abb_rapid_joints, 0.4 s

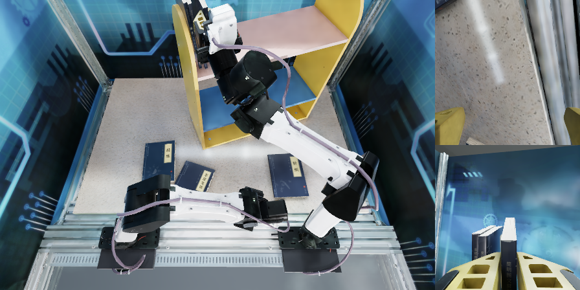R joints 50 96 99 27 25 -21, 369 27 570, 83 35 44, 33 -94 12, 10. L joints -85 116 84 -49 -21 24, 96 -102 60, 37 -11 -92, -88 28 -39, 79. Camera -114 0 849, 50 0 -86, 0 -100 -1
T_ROB_R: MoveAbsJ [50.3,96.2,98.5,26.7,24.5,-21.1], vmax, fine, tool0;
T_ROB_R: g_MoveTo 9.7;
T_ROB_L: MoveAbsJ [-84.9,116.3,84.4,-48.6,-20.7,23.7], vmax, fine, tool0;
T_ROB_L: g_MoveTo 79.1;

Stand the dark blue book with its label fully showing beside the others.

T_ROB_R: MoveAbsJ [51.7,98.3,97.7,31.7,25.2,-22.8], vmax, fine, tool0;
T_ROB_R: g_MoveTo 0.0;
T_ROB_L: g_MoveTo 79.5;
